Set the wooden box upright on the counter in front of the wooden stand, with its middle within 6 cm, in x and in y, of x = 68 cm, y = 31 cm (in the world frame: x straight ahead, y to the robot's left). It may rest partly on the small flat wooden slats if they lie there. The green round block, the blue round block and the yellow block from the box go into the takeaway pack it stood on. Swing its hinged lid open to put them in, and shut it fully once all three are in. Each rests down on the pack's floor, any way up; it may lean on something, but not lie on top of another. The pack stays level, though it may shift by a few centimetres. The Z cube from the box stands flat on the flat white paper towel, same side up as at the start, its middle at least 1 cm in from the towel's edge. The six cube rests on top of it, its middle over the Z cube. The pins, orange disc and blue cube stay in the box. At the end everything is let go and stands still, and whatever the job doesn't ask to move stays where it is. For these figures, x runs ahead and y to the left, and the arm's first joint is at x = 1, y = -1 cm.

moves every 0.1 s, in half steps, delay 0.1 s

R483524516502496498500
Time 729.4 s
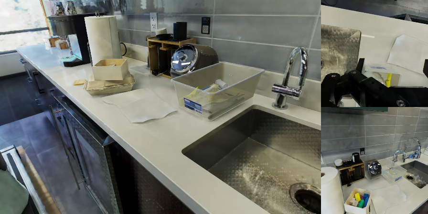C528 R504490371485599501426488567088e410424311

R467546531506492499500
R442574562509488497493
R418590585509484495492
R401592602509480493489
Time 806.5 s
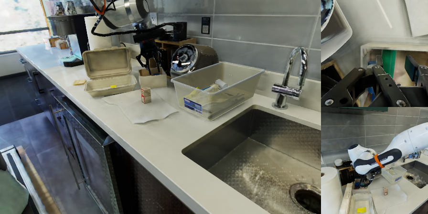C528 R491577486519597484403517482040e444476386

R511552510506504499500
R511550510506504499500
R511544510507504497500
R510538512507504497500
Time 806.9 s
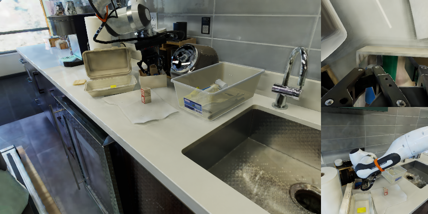C528 R491583485519597484403516482040e445479387

R508528511505504497500
R508520511505504497500
R508512513507504497500
R510508516507504497500
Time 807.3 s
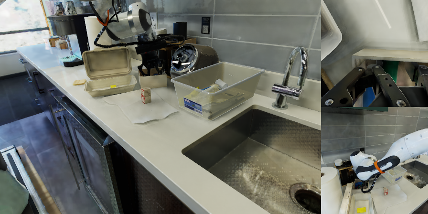C528 R491587484518597484403516482040e445481388

R510504516507504497460
R510504516507504497460
R510504516507504497463
R508504511505502497473
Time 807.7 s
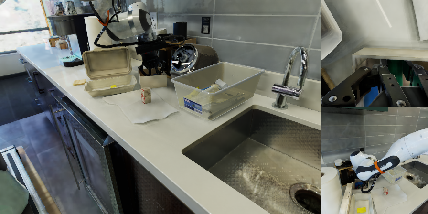C528 R491587485519597485403516483028e445481388

R507504509502502498473
R505504507502500498473
R503504505
R502504502
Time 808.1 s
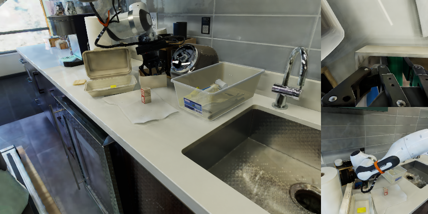C528 R492587486519597486403517485028e445481388

R502504500
R500504500
R500504500
R498504500
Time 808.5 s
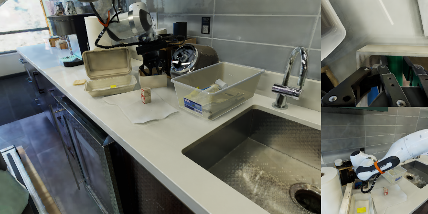C528 R493587486520597486403518484027e445481388

R498504500
R498504500
R498504500
R498504500
R498504500
R496486501
R493466505
R491444509
R486422510
R485398508
R479380503
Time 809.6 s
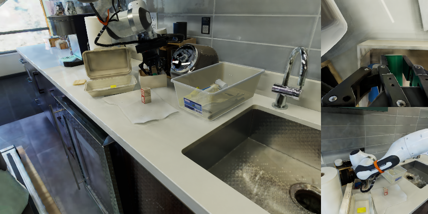C528 R492584489520597488403518484027e445481388

R459370490499498504490
R441368479503496507490
R409384458508494513490
R384400436511492520490
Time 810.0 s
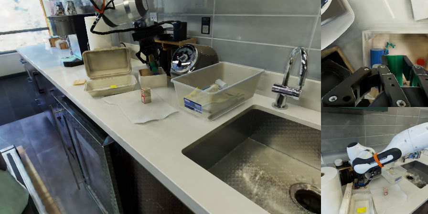C528 R488571492520598492403518484027e443474385

R369428419517490523490
R363452404520488525490
R364486396520486525490
R368510395519484523490
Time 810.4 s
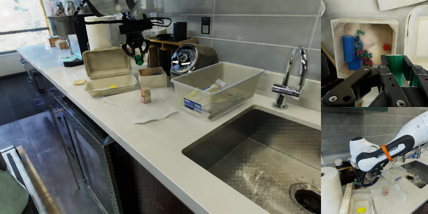C528 R470563491509600504402509481027e442459377

R393540409515484519490
R416560426514486516490
R448562445508490511490
R472556461503492507490
